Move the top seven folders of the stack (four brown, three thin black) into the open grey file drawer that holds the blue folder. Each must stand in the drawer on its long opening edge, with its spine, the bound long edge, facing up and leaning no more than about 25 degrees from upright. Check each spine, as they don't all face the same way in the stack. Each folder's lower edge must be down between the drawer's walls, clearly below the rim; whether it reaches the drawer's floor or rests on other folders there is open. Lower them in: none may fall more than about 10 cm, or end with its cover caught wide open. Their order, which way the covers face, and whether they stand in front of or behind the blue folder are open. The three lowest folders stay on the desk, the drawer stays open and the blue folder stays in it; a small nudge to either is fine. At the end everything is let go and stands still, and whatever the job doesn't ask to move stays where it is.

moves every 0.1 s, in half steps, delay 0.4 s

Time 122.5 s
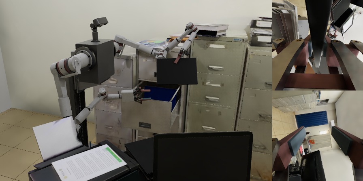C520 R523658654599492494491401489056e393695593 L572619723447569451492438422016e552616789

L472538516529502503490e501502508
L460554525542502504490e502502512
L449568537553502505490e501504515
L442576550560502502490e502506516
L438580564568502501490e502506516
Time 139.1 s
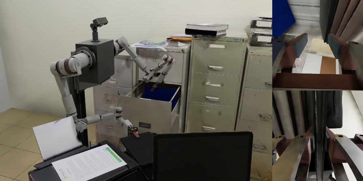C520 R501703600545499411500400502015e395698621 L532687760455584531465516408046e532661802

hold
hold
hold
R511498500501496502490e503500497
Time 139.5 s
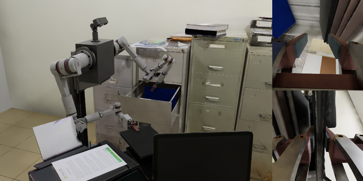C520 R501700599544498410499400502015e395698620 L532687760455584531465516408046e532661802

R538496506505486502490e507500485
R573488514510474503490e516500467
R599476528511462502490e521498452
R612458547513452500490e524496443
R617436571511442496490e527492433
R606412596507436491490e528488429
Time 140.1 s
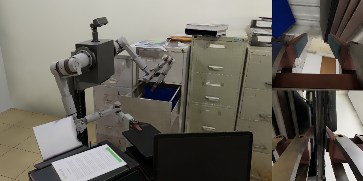C520 R509699601554503416502400498015e397698616 L532687760455584531465516408046e532661802

R584394617506434487490e528486429
R554382627503436484490e527484433
R523378625502440482490e523482439
R501394606500452483490e516484450
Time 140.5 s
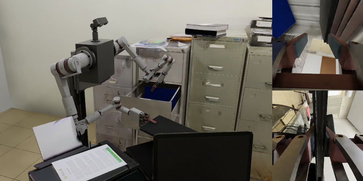C520 R534687617584507447503400490015e402697603 L532687760455584531465516408046e532661802

R488418581499464485490e513488464
R489450546499480492490e506492476
R495480517499492496490e503496490
R500496500
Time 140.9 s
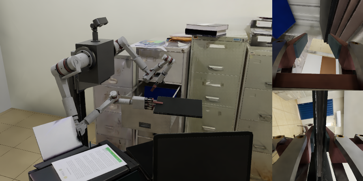C520 R541662645600496491495401488015e406693590 L532687760455584531465516408046e532661802

hold
hold
hold
hold
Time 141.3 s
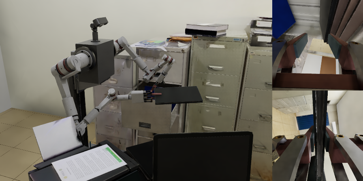C520 R540658649600493498493401489015e407692587 L532687760455584531465516408046e532661802

L501500491497498503500e501500497
L504498469486498507500e501500491
L508496440471498514500e500500481
L515490412458496519500e500500470
L523482390448496521500e502500463
L529470373438496522500e499498456
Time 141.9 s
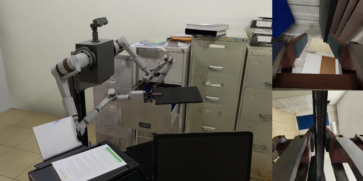C520 R540658649600493498493401489015e407692587 L532687756451584525465507406046e532661799

L540456361430492523500e499498449
L552444359426490520500e498496448
L557432361422488515500e496496446
L566422368422484513500e494496447
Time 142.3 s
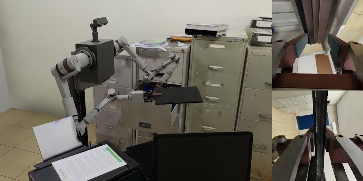C520 R540658649600493498493401489015e407692587 L536683734439579494469469410046e532661793

L570418382425484510500e494494447
L571422401435482508500e496492453
L566432422444482505500e493494458
L558442437453482504500e494496464
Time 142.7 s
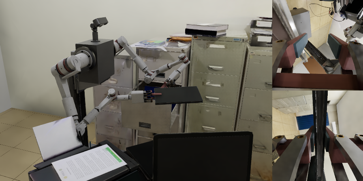C520 R540658649600493498493401489015e407692587 L550667701434549443483416448046e531660781

L542458456465486504500e494498472
L524476477480492503500e497498484
L509490490492498501500e500498494
L502498499
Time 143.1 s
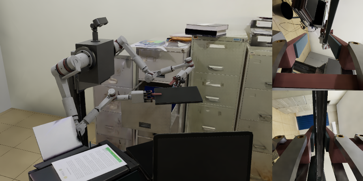C520 R540658649600493498493401489015e407692587 L563654686441521422491402480046e531659774

hold
hold
hold
L503504461e502490480
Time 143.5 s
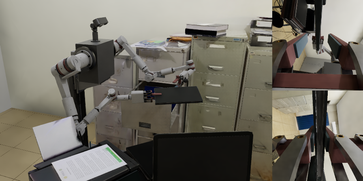C520 R540658649600493498493401489015e407692587 L566651683443514419492401489046e530658770

L502512391501498502500e506468445
L494512381e506464439
L490506442e504480469
L499500490
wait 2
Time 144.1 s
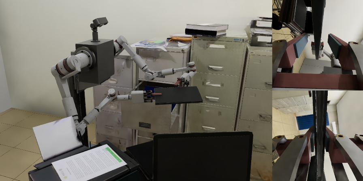C520 R540658649600493498493401489015e407692587 L566653665444513418493401489046e531655765

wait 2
L500500500500500500460
L500500500500500500460
L500500500500500500466
L500500500500500500485
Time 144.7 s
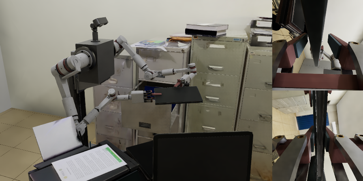C520 R540658649600493498493401489015e407692587 L566653664444513418493401489046e531653762

L500498500500500500486
L500500500500502500486
hold
hold
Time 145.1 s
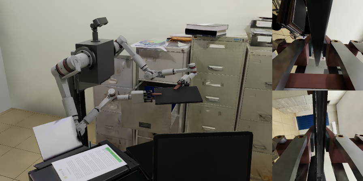C520 R540657649600493498493401488015e407692587 L566653664444513418493401489015e531653762

hold
hold
R500500500500500500540
R500500500500500500540
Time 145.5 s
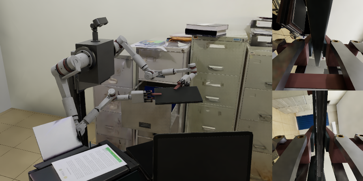C520 R540657649600493498493401489015e407692587 L566653664443513419493401489015e531652762

R501500502500500500535
R500502500501500502516
hold
hold
hold
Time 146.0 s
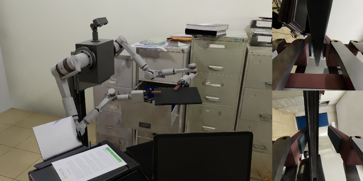C520 R540656649600492498492401488053e407692587 L566655665443514419493401487015e531652762

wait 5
R465506504e468504499
R400514510499496498500e406506491
R387516510e391502486
R442514504e444500492
R486504503
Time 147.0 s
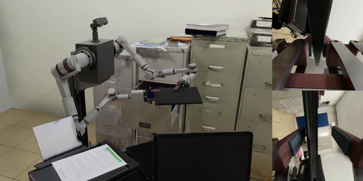C520 R537654649600491498491401489056e403692586 L566655665443514419493401487015e531652762

hold
hold
hold
L501494510506500498490e504496505
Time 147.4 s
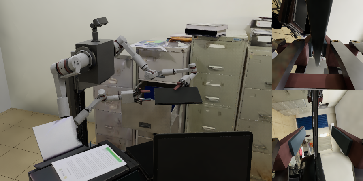C520 R523658651600491501491401489056e392693585 L566655665443514419493401487015e532652762

L508480542518506491490e522474513
L521462582537510485490e547442526
L538442620554508479490e563414541
L548428653565502475490e567396551
L556418671570492475490e560390555
L557408677569482473490e552386556
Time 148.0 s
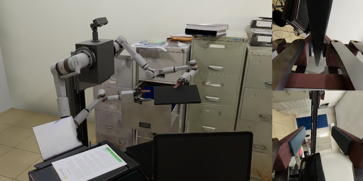C520 R523658651600491501491401489056e392693585 L568649678440534428485406468015e538643766

L547410662560476477490e538400552
L534424632545476484490e524420543
L521448582528484488490e514448527
L509478531511494494490e506478511
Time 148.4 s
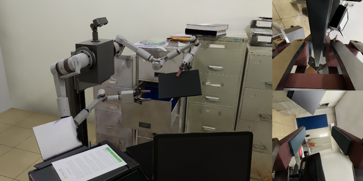C520 R523658651600491501491401489056e392693585 L577634710452572450476434429015e548626775

L502496506
hold
hold
hold
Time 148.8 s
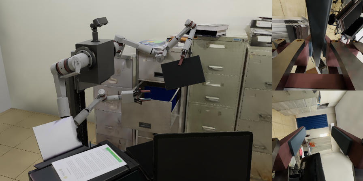C520 R523658651600491501491401489056e392693585 L582623729464585462479453414015e552613782

L499506503503498501490e501502502
L487514507512498504490e500504506
L473528514524496506490e502504512
L459542521534496507490e502508518
L447556531545496507490e502510523
L440566545552496509490e502510525
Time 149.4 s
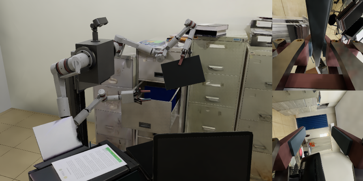C520 R523658651600491501491401489056e392693585 L581624729463586465480456412015e552613783

L430572554558496509490e501512527
L424576567565496509490e501514527
L421574577568498508490e500514525
L422568585570500507490e500514525
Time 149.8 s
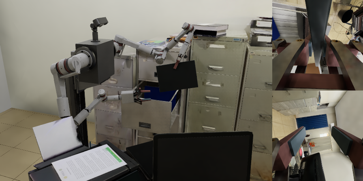C520 R523658651600491501491401489056e392693585 L570635735458590492485484402015e553615787

L425558588567502504490e498514524
L433548587562502501490e498514524
L442534582556502501490e498514520
L451524572547502500490e497512516
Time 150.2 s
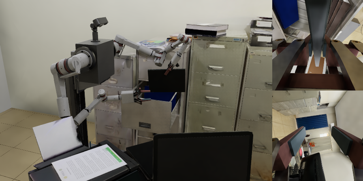C520 R523658651600491501491401489056e392693585 L553650750453581534486532406015e553618792

L466516553534504501490e498510511
L482508532521502499490e498506507
L494502513508500497490e499502503
hold
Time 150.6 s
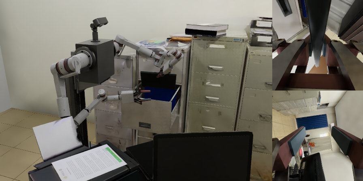C520 R523658651600491501491401489056e392693585 L539659768453558566483568428015e553620796

hold
hold
hold
hold
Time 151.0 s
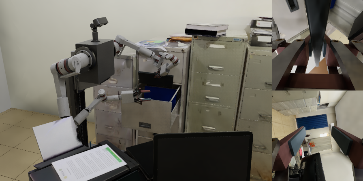C520 R523658651600491500491401489056e392693585 L537659771453555570483571432015e552621797

hold
L499510496498500501490e497510499
L497536491491504505490e492532501
L495570485478506510490e482562504
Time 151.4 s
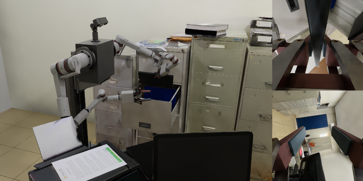C520 R523658651600491500491401489056e392693585 L537659771454555570483572433015e552622797

L490600478468508511490e470588511
L484620474464510511490e458606513
L482632474461508510490e444616516
L479634478459506510490e431620520
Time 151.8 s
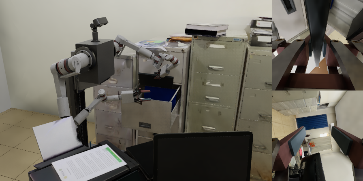C520 R523658651600491500491401489056e392693585 L537667770453559566480565427015e550629798

L478630485460506508490e421616524
L478622497468506505490e418604525
L477610506473504503490e418590525
L481590511479502501490e423574523
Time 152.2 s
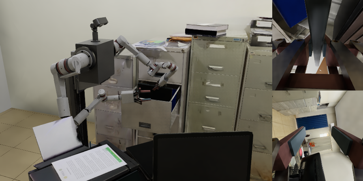C520 R523658651600491500491401489056e392693585 L534697764453574547469537412015e537653802

L484568514485502501490e439554520
L489540510492500501490e462530513
L495514504e485512505
hold
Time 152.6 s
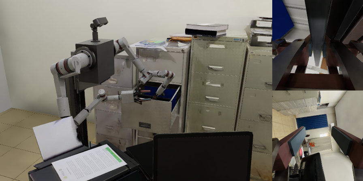C520 R523658651600491500491401489056e392693585 L531718765454582535466520408015e523670806

hold
hold
hold
L500500500500500500514
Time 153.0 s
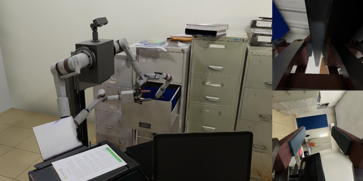C520 R523658651600491500491401489056e392693585 L530721766454583533467518407015e518674808

L500500500500500500511
L500500500500500500508
hold
hold
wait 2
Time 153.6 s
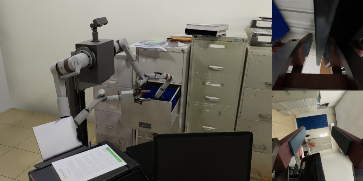C520 R523658651600491500491401489056e392693585 L530721766454582533467518407025e518674808

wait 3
L501484496e506496498
L504446486498498501500e523482492
L507404478496498501500e541464485
L512374481e554452479
L513372489500502500500e553448477
L514390497499506498500e546452481
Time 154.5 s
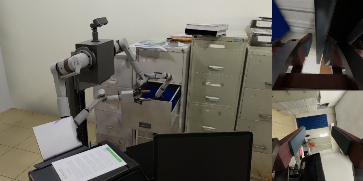C520 R523657651600491500491401489056e392693585 L530713764453582532467517407025e522671806

L511430500e530468489
L504472501e511486496
L502496499
hold
